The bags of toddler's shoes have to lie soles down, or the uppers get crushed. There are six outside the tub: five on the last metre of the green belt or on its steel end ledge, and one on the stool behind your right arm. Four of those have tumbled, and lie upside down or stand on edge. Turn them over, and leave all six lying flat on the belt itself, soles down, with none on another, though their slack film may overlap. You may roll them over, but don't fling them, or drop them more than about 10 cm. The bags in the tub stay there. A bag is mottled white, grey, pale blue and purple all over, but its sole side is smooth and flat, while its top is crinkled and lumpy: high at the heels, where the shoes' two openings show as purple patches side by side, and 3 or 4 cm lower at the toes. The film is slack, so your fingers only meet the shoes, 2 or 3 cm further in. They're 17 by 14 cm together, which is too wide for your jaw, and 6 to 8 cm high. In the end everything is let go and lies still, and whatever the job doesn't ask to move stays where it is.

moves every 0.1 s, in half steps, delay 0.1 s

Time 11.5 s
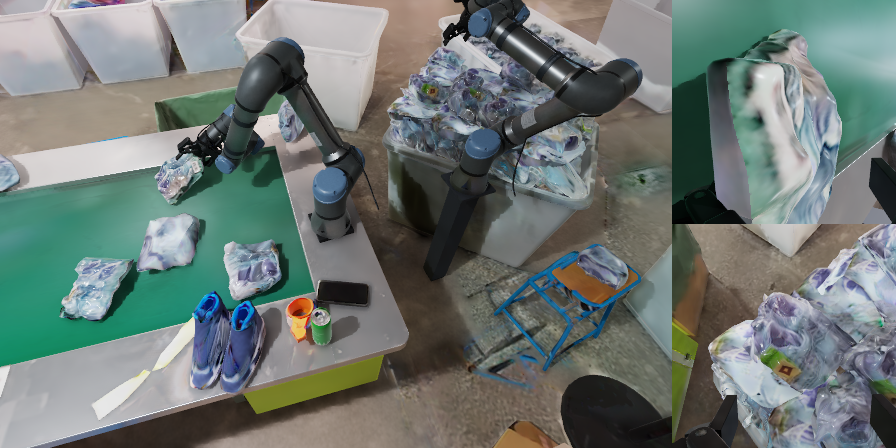C551 R617674629484588544593499537087 L347755543426561473443421479087

L525524507506500485500
L525526508506500485500
L523524508506500485500
L527514509506500483500
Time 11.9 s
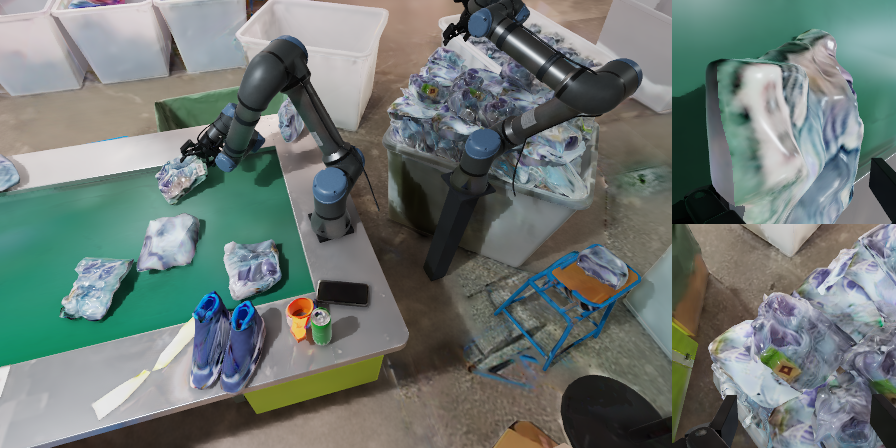C551 R617674629484588544593499537087 L351759545432569475435427476087

L530504510506500483500
L532498510506498483500
L532498510506498485500
L526456511507500481500
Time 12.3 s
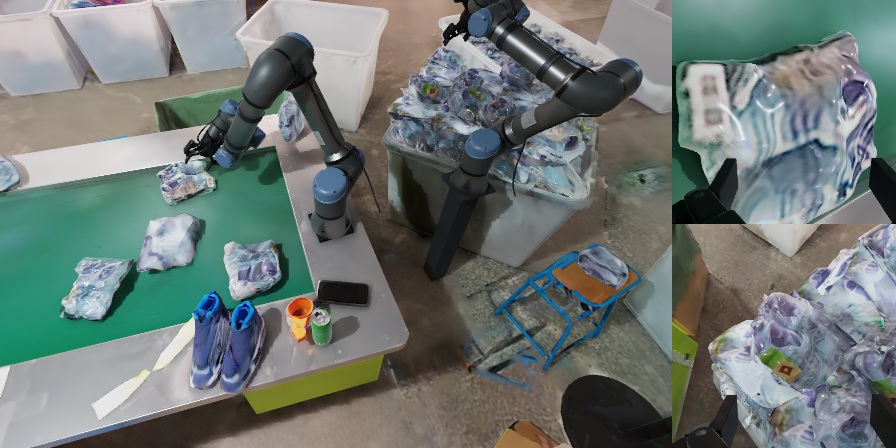C551 R617674629484588544593499537087 L356760546439576477429435473087

L522414510507500479500
L517380506508500477500
L517382506508500477500
L515382506510500478500
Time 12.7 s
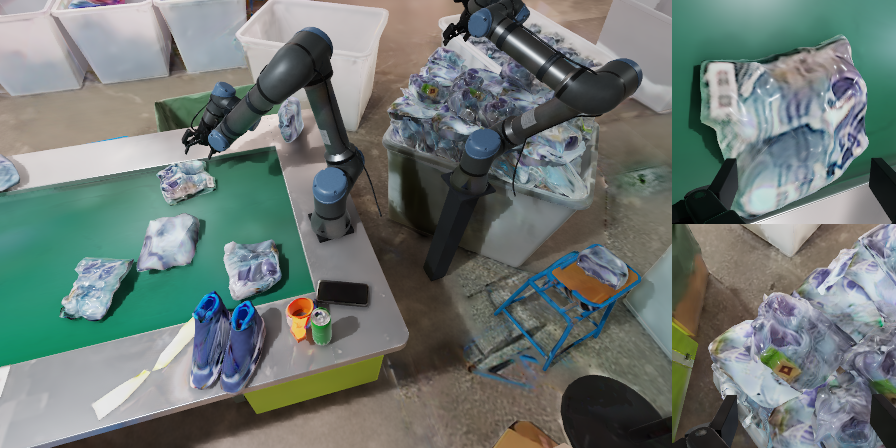C551 R617674629484588544593499537087 L360746548450584481421446471087

L517384506510500478500
L512426503506500485500
L506468502502500492500
hold
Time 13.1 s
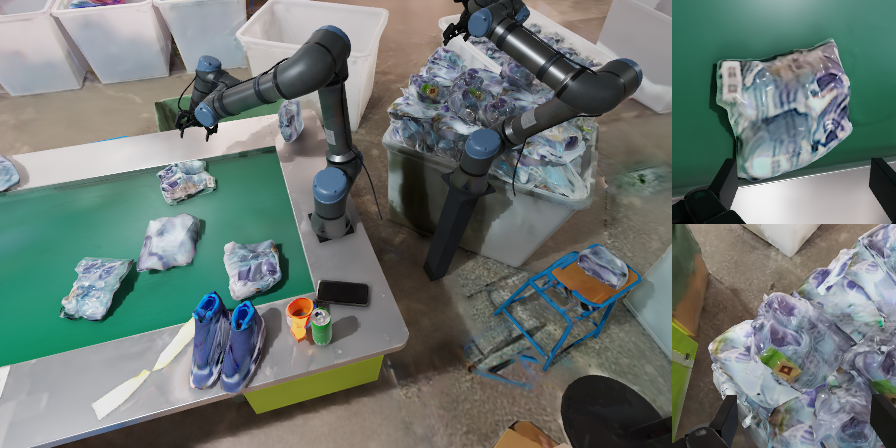C551 R617674629484588544593499537087 L363728549460590485415457468087

hold
hold
hold
hold
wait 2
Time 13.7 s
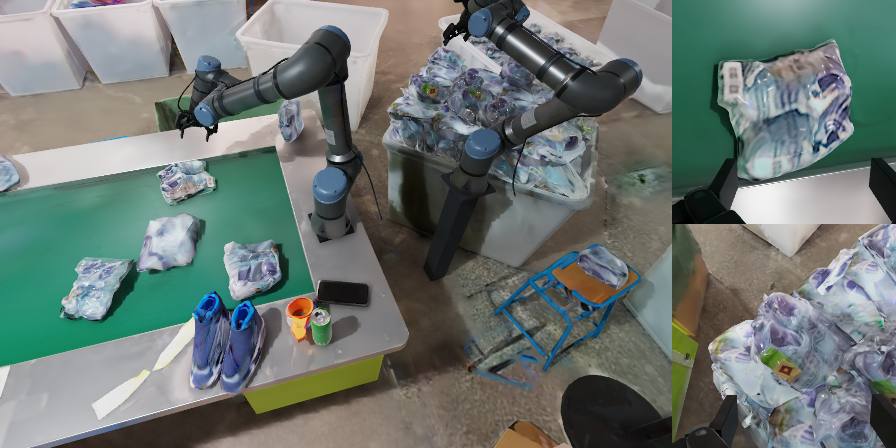C551 R617674629484588544593499537087 L363728549461591485415458468087

hold
L499500498
L496504493496504499500
L491506485491510496500
L487510478486516492500
L483512469480520489500
L479516461477524486500
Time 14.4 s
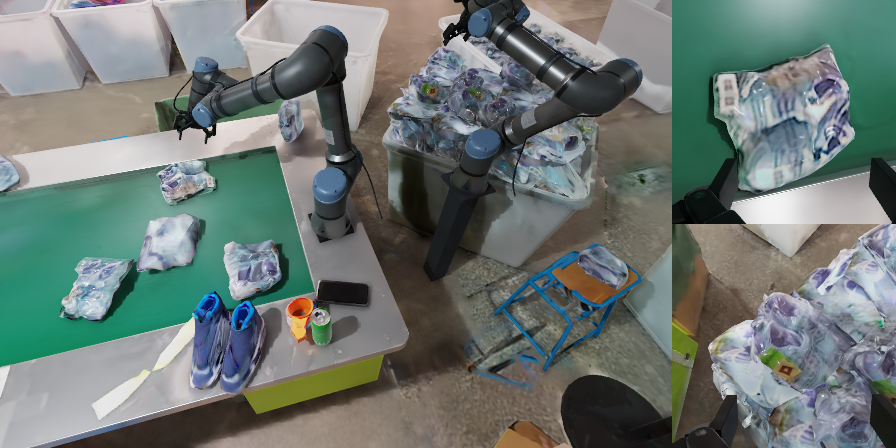C551 R617674629484588544593499537087 L361730546463591482412459477087

L477518455474528481500
L476520450473530478500
L475522444470534474500
L474522440468538471500
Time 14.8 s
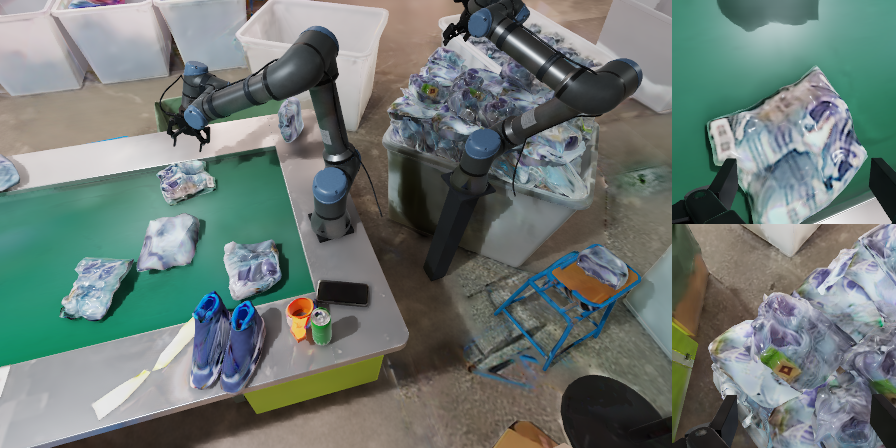C551 R617674629484588544593499537087 L357733538469591473405468499087

L473522435469542467500
L474522433470542465500
L475522429471544461500
L475522427471544459500
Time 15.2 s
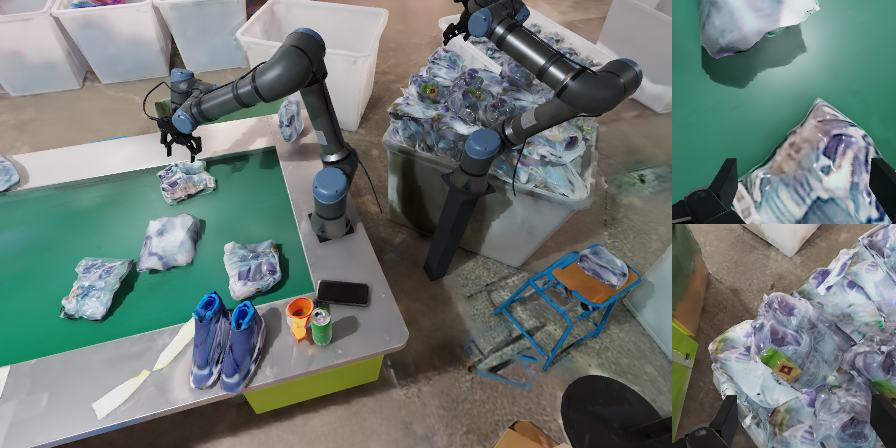C551 R617674629484588544593499537087 L352737527480590462404490527087

L478522426472546456500
L480520427475546454500
L482518427477546453500
L483516430480544451500
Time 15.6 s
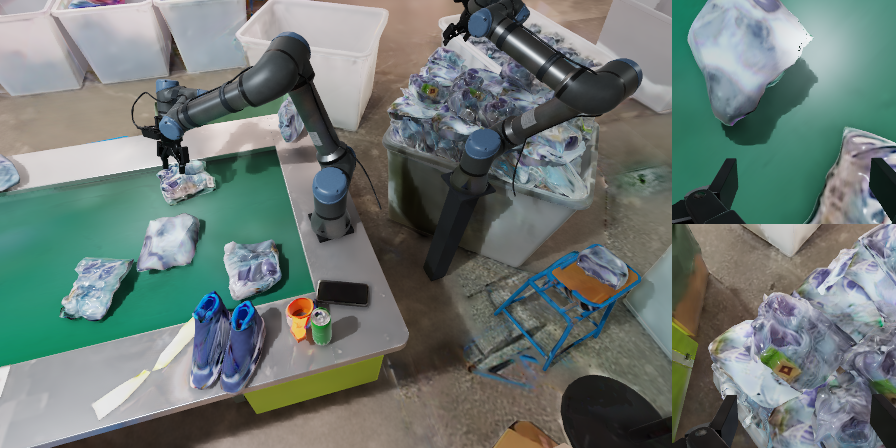C551 R617674629484588544593499537087 L348741514492587451418522552087

L485516432482540452500
L486514434485538453500
L487512437489536456500
L490510442490534458500
